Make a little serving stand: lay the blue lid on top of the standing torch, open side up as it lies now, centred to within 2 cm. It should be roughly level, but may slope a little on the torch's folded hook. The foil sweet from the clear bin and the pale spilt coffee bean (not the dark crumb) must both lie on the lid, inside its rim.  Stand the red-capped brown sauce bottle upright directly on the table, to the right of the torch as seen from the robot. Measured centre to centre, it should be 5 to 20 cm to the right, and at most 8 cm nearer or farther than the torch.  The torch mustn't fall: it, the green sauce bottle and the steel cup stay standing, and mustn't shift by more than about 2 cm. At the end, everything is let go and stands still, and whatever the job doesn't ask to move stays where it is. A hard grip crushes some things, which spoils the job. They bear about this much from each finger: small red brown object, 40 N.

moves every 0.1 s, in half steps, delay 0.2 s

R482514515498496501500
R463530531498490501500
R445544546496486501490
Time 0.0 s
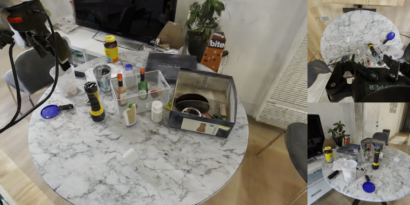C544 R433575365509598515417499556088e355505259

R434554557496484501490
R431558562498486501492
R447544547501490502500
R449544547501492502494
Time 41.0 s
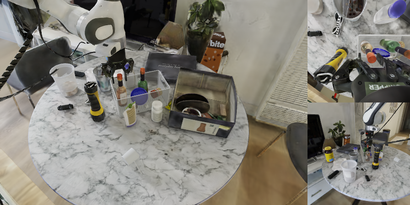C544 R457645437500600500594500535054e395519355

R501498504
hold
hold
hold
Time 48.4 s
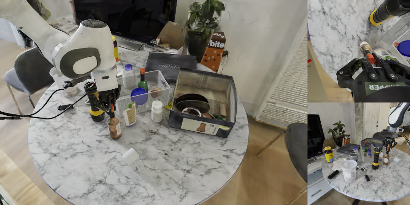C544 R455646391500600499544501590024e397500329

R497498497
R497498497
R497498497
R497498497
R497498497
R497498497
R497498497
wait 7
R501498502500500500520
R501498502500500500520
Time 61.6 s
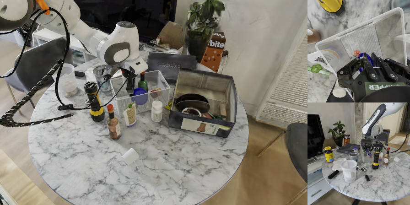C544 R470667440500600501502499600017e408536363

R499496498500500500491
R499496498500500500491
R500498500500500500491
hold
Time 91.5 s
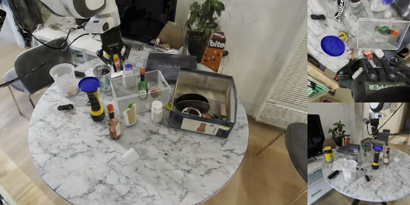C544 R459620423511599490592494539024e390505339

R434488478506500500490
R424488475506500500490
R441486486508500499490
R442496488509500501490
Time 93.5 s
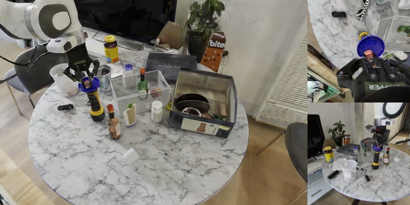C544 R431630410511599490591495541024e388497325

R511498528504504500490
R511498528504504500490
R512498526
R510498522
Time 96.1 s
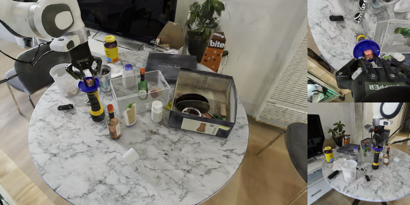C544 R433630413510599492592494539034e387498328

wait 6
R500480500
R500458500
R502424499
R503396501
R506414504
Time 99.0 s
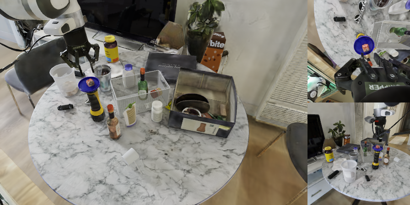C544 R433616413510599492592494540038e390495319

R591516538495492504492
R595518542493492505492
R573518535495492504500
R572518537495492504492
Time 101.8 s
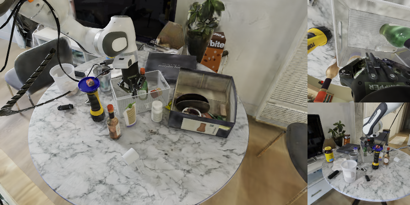C544 R475661427511597480587500550010e400534365

R510546509508498505500
R508542505508498505500
R508538505508500505500
R506536504508500505500
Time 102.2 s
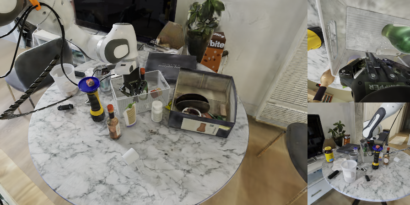C544 R476668427511597480587500550010e401538366

R506530504508500505500
R506530504508498505500
R506530504510498505500
R506532504510498505500
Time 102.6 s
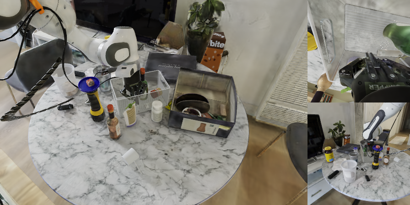C544 R476671427511597479587501550010e402540367

R505532502508500505500
R503528501508500505500
R503522503508500505500
R502516506508500505500
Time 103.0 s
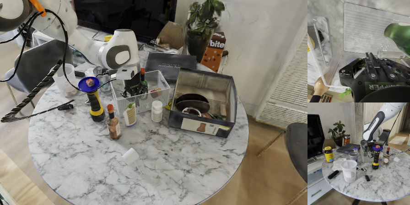C544 R477673426511597480587500550010e402541368

R503514507508500505500
R503514507508500505500
R502514506508500505500
R503512503506498504500
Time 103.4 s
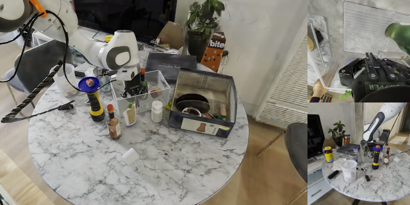C544 R477674426511597480587500550010e403542368

R503508501
R500504500
hold
hold
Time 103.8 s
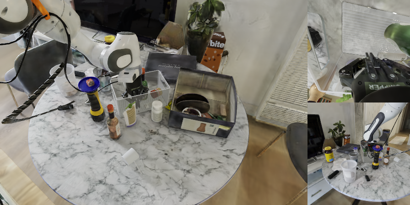C544 R477676427509598483586501550010e404542367

hold
hold
hold
hold
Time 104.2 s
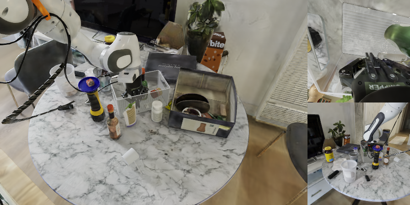C544 R477676427509598483586501551010e405542367

R501502497
R501504497
R502510495
R504516494
R504518494
R504518494
R503516497
R504512499
R502512499
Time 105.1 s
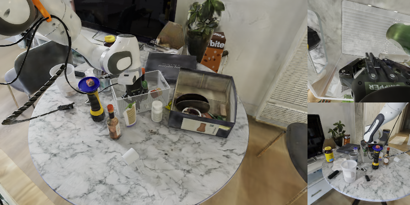C544 R477678426509598483586501551010e405543368

R503510501
R503510501
R503510501
R503512501
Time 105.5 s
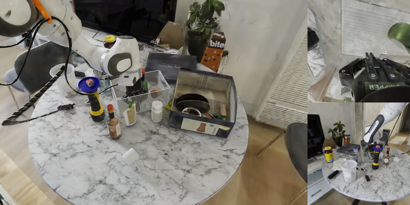C544 R477679426510598483586501551010e405544368

R503512503
R503510503
R503508503
R503508501
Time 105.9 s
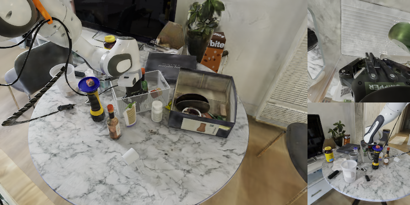C544 R477680426510598483586500551010e405545368

R503508501
R503508501
R503508501
R500508500
R499508498
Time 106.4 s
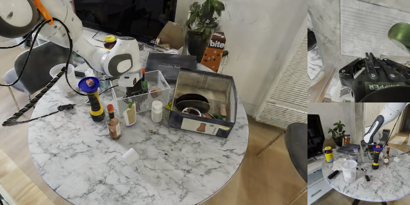C544 R478680426509598483586500551010e405545368

R499508498
R499508498
R499508498
R499508498
R499508498
R499508498
R499508498
R499508498
R499508498
R499508498
R499508496
R497508497
R497508497
R497508497
R497508497
R497508497
R497508497
R497508497
R497508497
R497508497500500500494
R497508497500500500494
R497508497
R496506495
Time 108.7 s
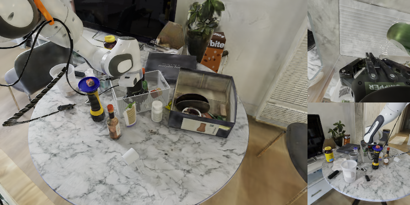C544 R478680426509598484586500551006e406545368

R496506495
R496506495
R496506495
R496506495
R496506495
R496506495
R496506495
R496506495
R496506495
R496506495
R496506495
R496506495
R496506495
R496506495
R495506498
R493506498501502502497
R492506501503502503514
R490506502506500504500
R488506502506500504500
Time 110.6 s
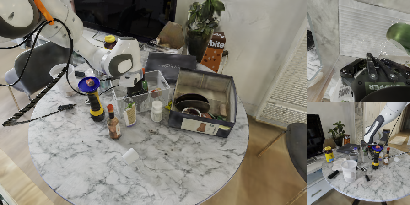C544 R478680427509598484586500550003e406545368

R500500500500500500500
R500500500
hold
hold
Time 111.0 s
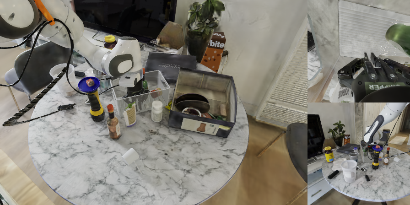C544 R478680427509599485586500550018e406545368

R499498498
R499496498
R499496496
R498494494
R495494493495498498500
R494494489493498498500
R494494489493498498500
R494494489493498498500
R494494489493498498500
R494494489493498498500
R494494489493498498500
R494494489493498498500
R494494489495498498500
R496494489495498498500
R496494489495498498500
R496494489495498498500
R498494488495500498500
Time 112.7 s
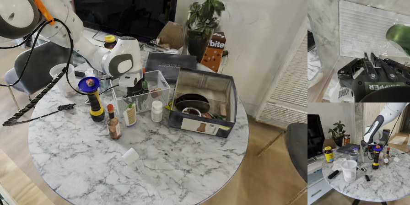C544 R478680427509598485586500551018e406545368

R500494487
R501494487
R501494487
R502494489497502497500
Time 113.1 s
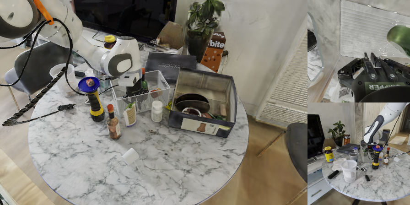C544 R477680427510598484585500552018e405545368

R501494491
R500494496
R500494500
R500494500
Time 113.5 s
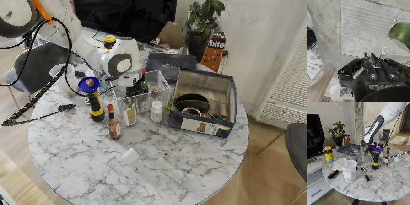C544 R478680425511598482586500552018e404545369

R501494502
R501494502
R499494503
R499494503
R499494503
R499496503
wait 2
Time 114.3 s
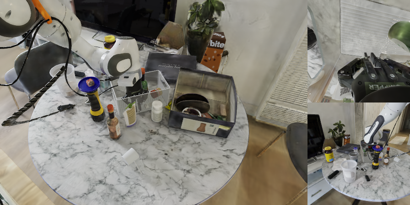C544 R478680425511598482586500551018e404545368

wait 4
R500504500
R501504502
R503506501
R503506501
R503508501501498502500
R505508502
R506508504
R506508504
R508508505503496501500
R509508507
R512508508503494503500
R512508510503492503500
R513508512505490502500
R514508514505488502500
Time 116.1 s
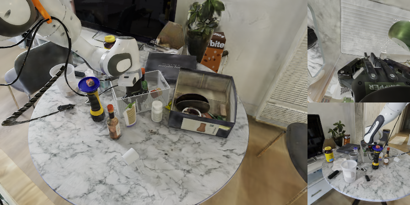C544 R478680425511598482586500552018e404544368

R516506515505488502500
R516506515506488500500
R516506515506492500500
R514506514504494500500
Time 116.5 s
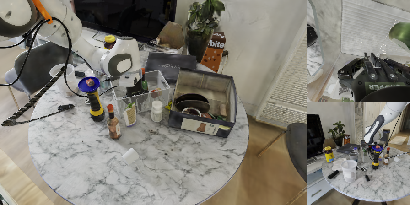C544 R478680425511598483584501555018e405544368

R511506513504494500500
R511506513504494500500
R511506513504496500500
R509506512
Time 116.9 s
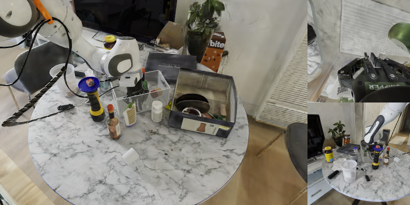C544 R479680426511598483583500556018e405544368

R508504510
R505504509
R502504506
R501506504
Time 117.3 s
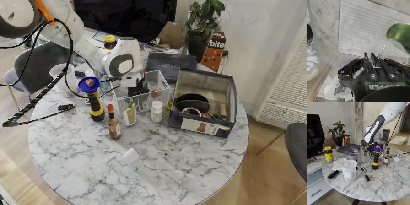C544 R480680427511598485582500557018e406545368

R501506502
R502506499
R502506499
R502504499
